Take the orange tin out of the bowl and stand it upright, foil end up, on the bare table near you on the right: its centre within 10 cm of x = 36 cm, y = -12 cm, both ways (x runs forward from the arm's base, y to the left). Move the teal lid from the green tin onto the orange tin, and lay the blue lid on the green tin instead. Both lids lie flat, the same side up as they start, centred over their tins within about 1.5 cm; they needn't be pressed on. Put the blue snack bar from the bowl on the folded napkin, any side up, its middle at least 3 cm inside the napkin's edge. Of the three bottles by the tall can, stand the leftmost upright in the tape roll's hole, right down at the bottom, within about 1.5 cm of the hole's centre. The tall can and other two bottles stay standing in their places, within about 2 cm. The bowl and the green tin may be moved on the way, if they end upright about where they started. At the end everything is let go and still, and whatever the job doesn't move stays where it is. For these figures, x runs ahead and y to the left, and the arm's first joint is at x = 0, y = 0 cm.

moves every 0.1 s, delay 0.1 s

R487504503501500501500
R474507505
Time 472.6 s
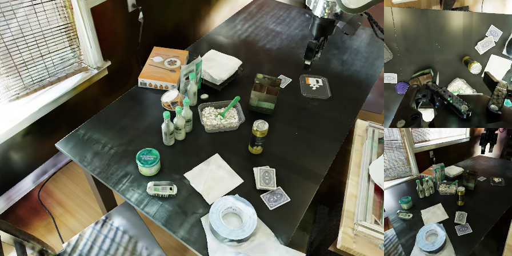C547 R600650461499599489442491419088e688552391

R460511508502499502500
R450513510503499502500
R445513512503499502500
R455510510
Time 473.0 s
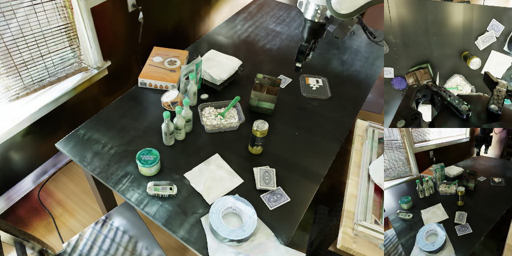C547 R592653462497600492444492418088e683551394

R455509511501500502500
R453509512502501503500
R448510513502501503500
R456508510502501502500
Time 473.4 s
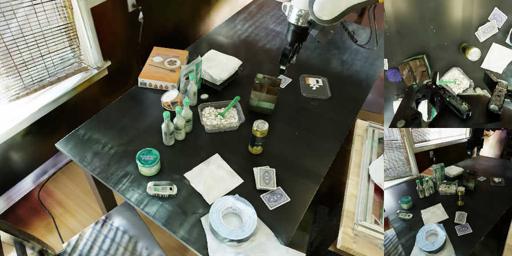C547 R580656465495600494445493417088e674550400

R455509510502500502500
R452510511502500503500
R447511512503500504500
R456509510502501503500
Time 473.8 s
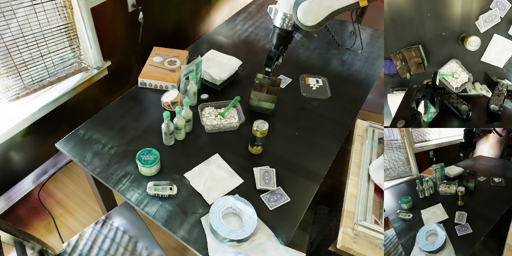C547 R569659467493600497446494416088e665550404

R455510510502501503500
R452511511502500503500
R447511513503500504500
R455509510502500503500
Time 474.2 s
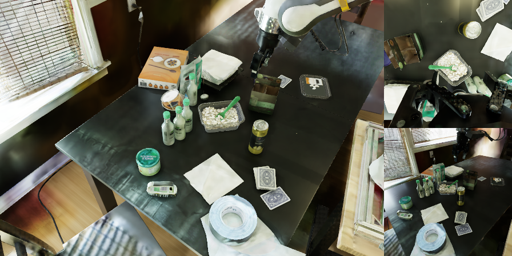C547 R558663469491600499447495415088e656552408

R454511511502500503500
R452511512503500503500
R447512513503500504500
R455510510503501503500
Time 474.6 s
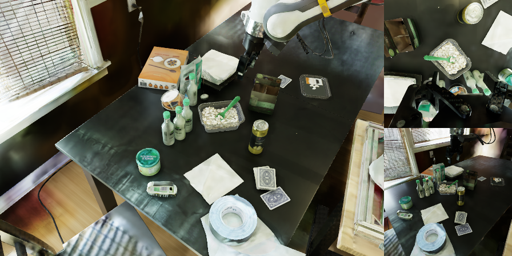C547 R547666472489599502449496414088e647555412

R454512511503500503500
R453512512503500504500
R449513514504500504500
R457511512504500504500
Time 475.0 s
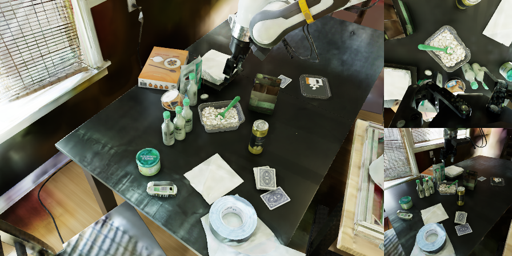C547 R535670474486599504450497414088e639559415

R455512513504500504500
R453513514505499504500
R449513515505499504500
R457511513504500503500
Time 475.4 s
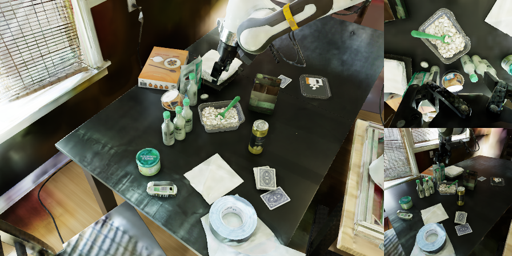C547 R524675477483598507451498413088e631564418

R456513514505499503500
R453514516506499504500
R449515517507499505500
R457513515506499504500
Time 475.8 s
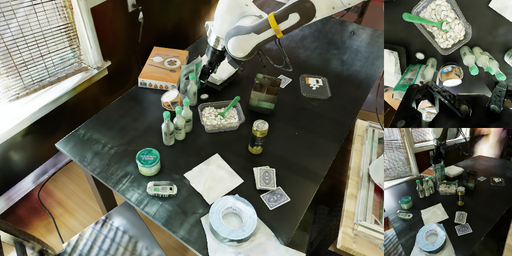C547 R514679479480597510452499412088e623570421

R456515515506499504500
R455516517507499505500
R452516518507499505500
R458514516507499504500
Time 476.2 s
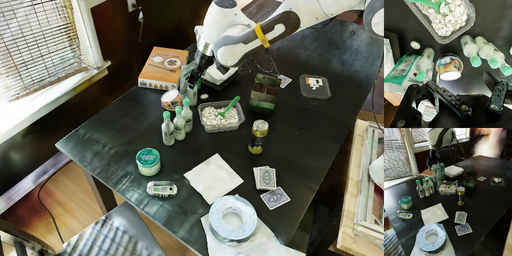C547 R503684482476596514454501411088e616577423

R462513515507499504500
R466512515507499505500
R470510515506499505500
R474508514506499504500
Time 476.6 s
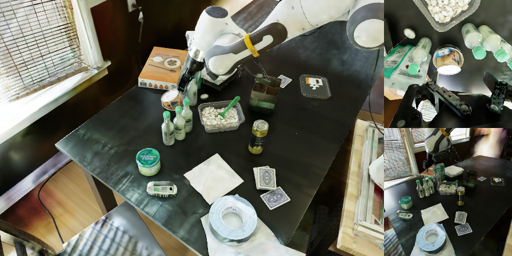C547 R494689485472594518456503410088e610584425

R477506513506499503500
R480503512505499503500
R482502510505500503500
R484501510505500503500
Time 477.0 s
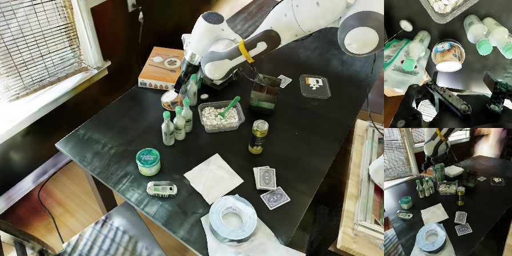C547 R489692487469593520457505410088e608589426

R485501509505500502500
R485502509505500502500
R486501508504500502500
R489499507504500502500
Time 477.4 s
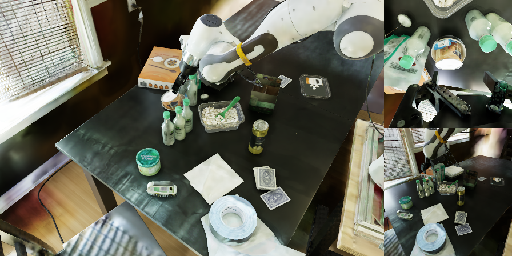C547 R487694488468592521457506410088e606591426

R491498506503500501500
R493496506503500501500
R493496505503501501500
R494496505
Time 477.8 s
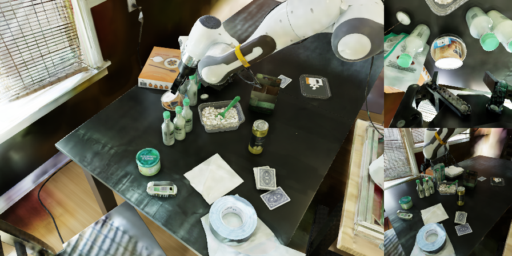C547 R486694488467592522458506410088e605592426

R495497504
R496499502
R498500502
hold
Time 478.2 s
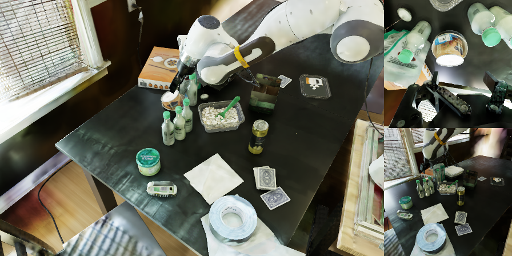C547 R484693489467591524457508410088e605593426

hold
hold
hold
hold
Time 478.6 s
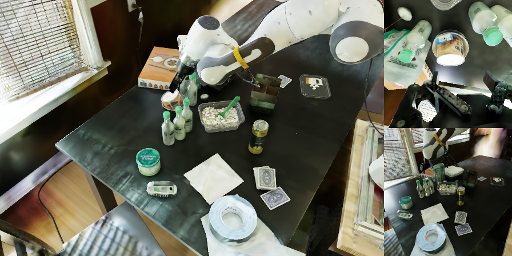C547 R484693490467591525457508410088e604594426

hold
R499501501
R498503503
R496505504
R495507506
R495508507
R495508507
R495508508
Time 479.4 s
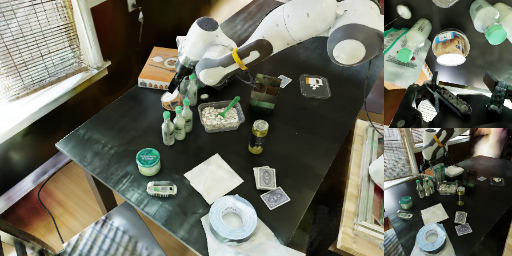C547 R483695491466591525457509410088e604596426

R495507508
R495507509
R496507508
R496508508
